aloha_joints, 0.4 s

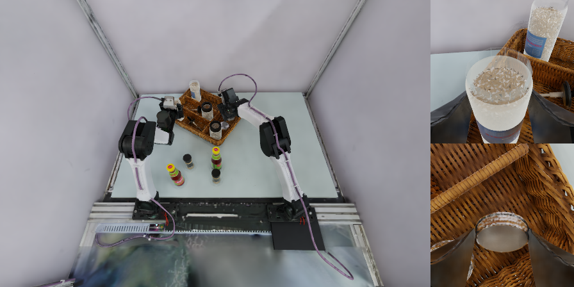R joints 28 142 120 -30 10 -4, 547 -52 40, 63 13 -77, 41 -89 19, 58. L joints -5 124 56 68 0 0, 556 260 113, 100 -8 2, -8 -100 0, 59. Camera -119 10 848, 50 3 -87, 1 -100 -2
[-0.088, 2.156, 0.972, 1.189, -0.003, 0.006, 0.69, 0.490, 2.485, 2.097, -0.516, 0.178, -0.070, 0.68]

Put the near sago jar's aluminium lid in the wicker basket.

[-0.090, 2.151, 0.977, 1.181, -0.013, 0.007, 0.91, 0.488, 2.496, 2.105, -0.500, 0.168, -0.064, 0.83]
